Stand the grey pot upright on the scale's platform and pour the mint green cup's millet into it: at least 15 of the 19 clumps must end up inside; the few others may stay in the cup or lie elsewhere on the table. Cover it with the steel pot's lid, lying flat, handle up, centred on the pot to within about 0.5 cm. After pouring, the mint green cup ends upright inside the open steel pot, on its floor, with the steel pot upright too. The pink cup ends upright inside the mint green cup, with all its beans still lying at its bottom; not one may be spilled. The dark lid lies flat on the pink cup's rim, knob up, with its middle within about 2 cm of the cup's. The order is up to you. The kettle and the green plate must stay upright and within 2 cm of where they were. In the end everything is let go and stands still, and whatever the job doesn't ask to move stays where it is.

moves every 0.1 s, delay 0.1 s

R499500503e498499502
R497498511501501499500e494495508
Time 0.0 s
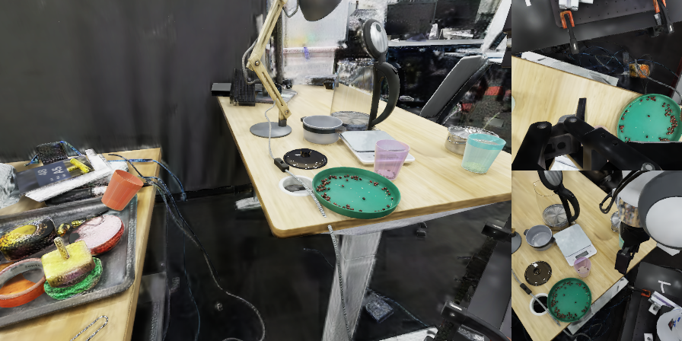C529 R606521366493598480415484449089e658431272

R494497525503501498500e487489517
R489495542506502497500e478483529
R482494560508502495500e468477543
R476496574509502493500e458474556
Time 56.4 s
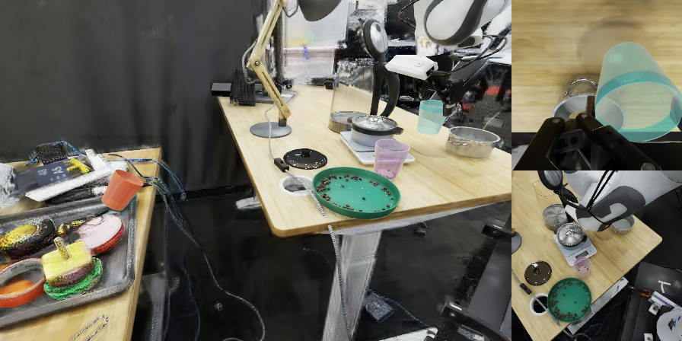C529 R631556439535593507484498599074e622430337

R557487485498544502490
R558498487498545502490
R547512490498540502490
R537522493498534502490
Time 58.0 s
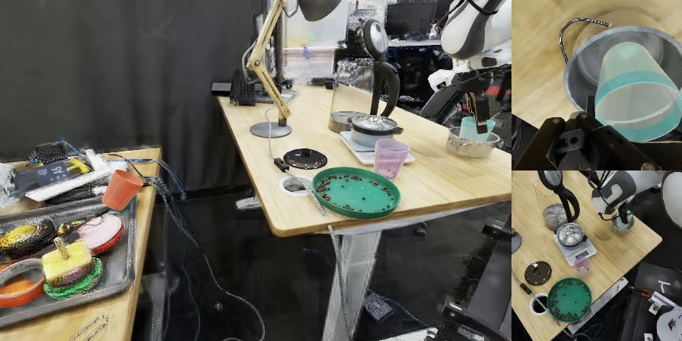C529 R658571434533593485543499590074e622438350

R492502501500503502490
R495502500
R497501499
R499501498
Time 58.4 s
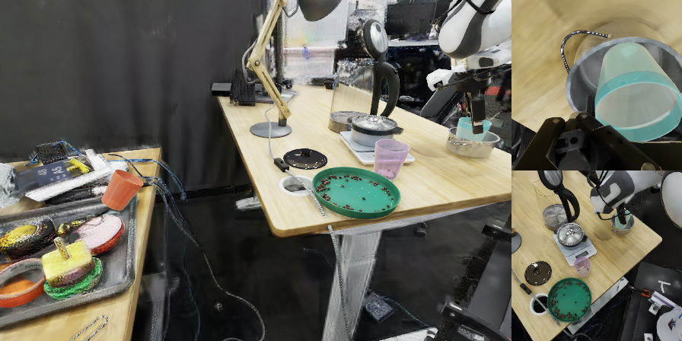C529 R656572435531594485545499589074e622438351

hold
R500499498
R500499499
R500499499
hold
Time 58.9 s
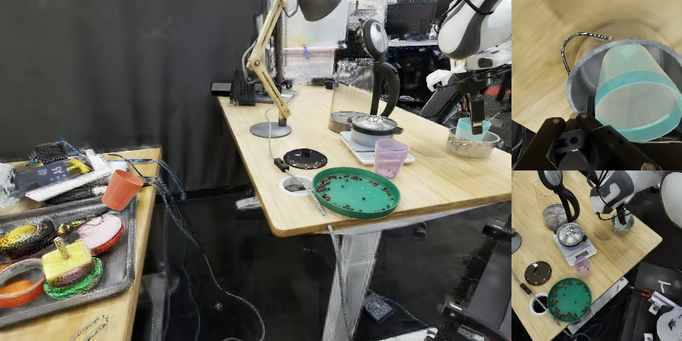C529 R656572435531594485545500589074e622438351

hold
hold
R500499499500500500515
R500499500500500500515
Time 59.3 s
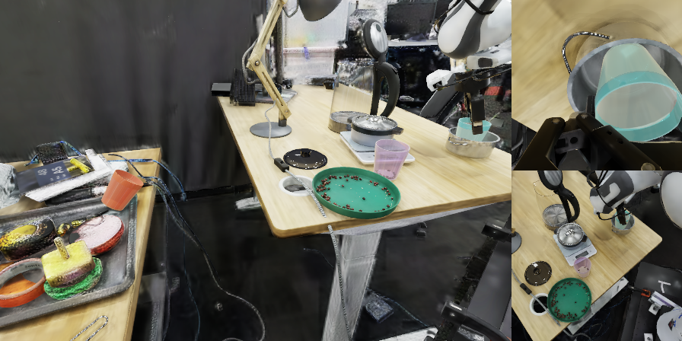C529 R656572435531594484545500589074e622438351

R500499500500500500515
R500499500500500500507
R499496497
R498492495
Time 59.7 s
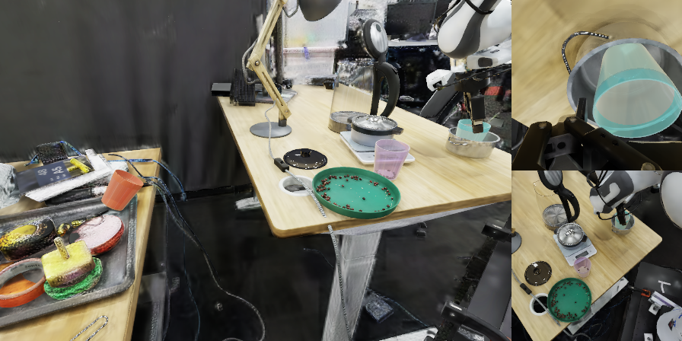C529 R656571435531594484545500589089e622438351

R498484495
R498475496
R491466494
R484461491501498500500
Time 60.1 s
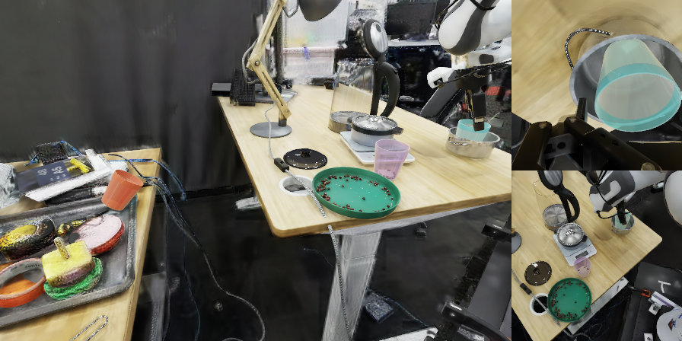C529 R655568434530594483546501589089e623436348

R465462483501496500500
R449464475501494499500
R433472465501492498500
R422478458501491498500
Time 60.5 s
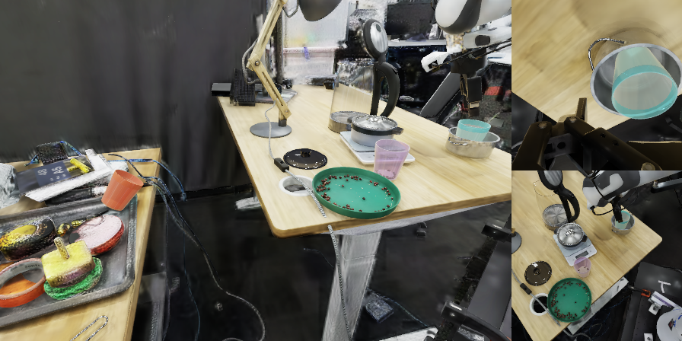C529 R642558432530594485543501590089e622432341

R418485455501490498500
R419488454501490499500
R421492455501490499500
R423494457501490499500
